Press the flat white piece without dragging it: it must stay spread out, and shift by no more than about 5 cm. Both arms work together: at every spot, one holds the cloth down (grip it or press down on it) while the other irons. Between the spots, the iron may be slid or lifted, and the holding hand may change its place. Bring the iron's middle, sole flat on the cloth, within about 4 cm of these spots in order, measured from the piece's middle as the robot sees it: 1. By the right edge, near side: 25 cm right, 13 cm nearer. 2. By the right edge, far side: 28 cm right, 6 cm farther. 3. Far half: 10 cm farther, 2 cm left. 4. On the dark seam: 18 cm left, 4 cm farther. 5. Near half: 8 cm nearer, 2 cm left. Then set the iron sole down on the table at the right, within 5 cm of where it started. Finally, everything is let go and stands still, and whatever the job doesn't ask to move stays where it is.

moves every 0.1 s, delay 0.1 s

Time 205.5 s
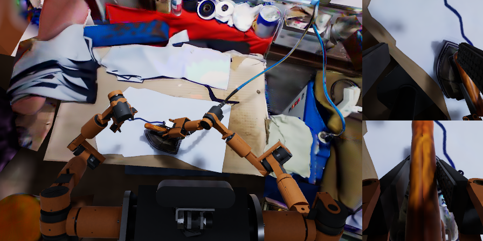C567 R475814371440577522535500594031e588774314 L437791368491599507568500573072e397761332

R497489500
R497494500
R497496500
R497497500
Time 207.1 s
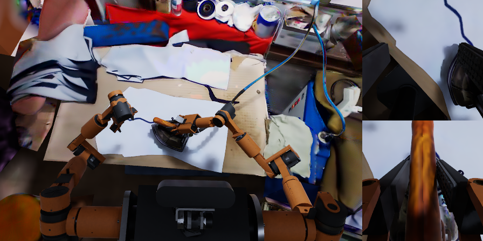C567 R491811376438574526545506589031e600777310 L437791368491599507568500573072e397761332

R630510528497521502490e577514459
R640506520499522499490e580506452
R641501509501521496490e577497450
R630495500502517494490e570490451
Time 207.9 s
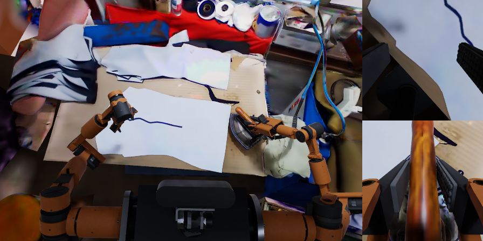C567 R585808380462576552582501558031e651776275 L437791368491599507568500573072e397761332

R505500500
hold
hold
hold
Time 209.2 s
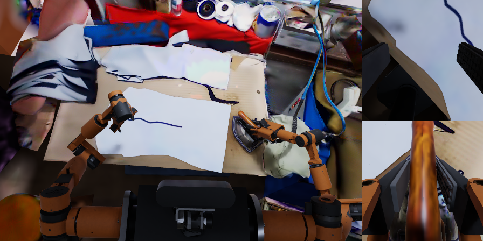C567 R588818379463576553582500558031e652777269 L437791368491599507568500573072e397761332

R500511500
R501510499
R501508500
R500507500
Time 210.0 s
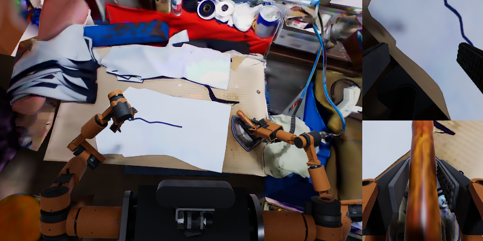C567 R587820381462574555582500557042e651778268 L437791368491599507568500573072e397761332

R501502498499500499521
R501497498499500499506
R502491497
R502488498
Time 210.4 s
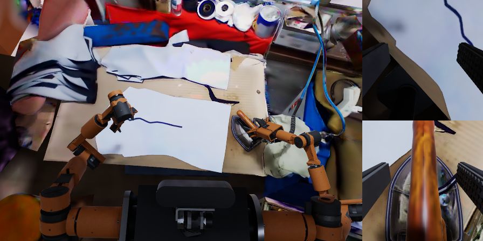C567 R587819381462575555582500557071e651778268 L437791368491599507568500573072e397761332

R502488498
R501488498
R502488498
R502488498
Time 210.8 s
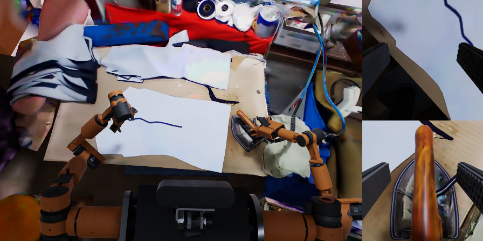C567 R587813380462574554582500557071e652777270 L437791368491599507568500573072e397761332

R502488498
R502488497
R503488496
R504489496
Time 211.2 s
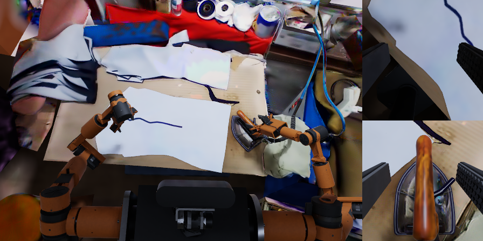C567 R588807380461574554582500557071e653775272 L437791368491599507568500573072e397761332

R504489496
R502494497
hold
R501502499
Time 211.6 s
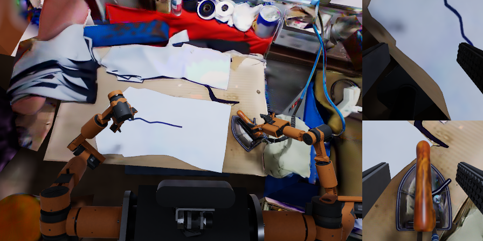C567 R589803379461574555582500557071e655774272 L437791368491599507568500573072e397761332

R501502499
R501501499
hold
hold
hold
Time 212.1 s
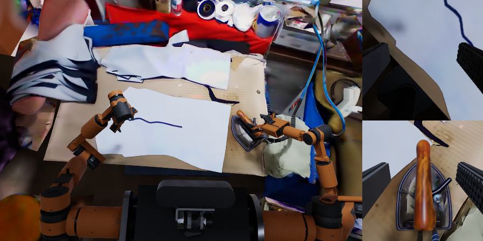C567 R589803379462575554582500557071e655774272 L437791368491599507568500573072e397761332

hold
hold
hold
hold
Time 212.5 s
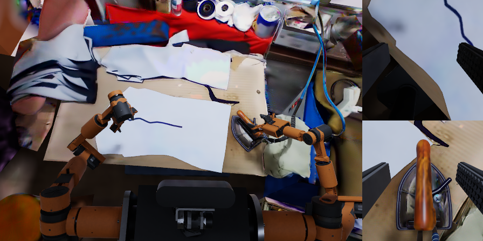C567 R589803379462575554582501557071e655774272 L437791368491599507568500573072e397761332

hold
hold
hold
hold
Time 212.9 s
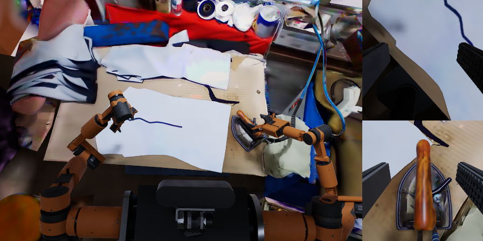C567 R589803379462575554582501557071e655774272 L437791368491599507568500573072e397761332

hold
hold
hold
hold
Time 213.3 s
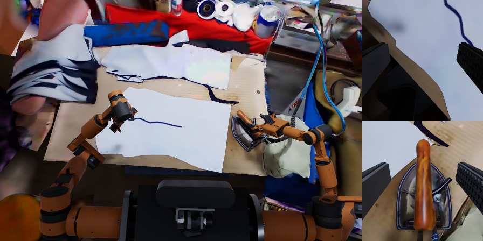C567 R589803379462575554582501557071e655774272 L437791368491599507568500573072e397761332

done
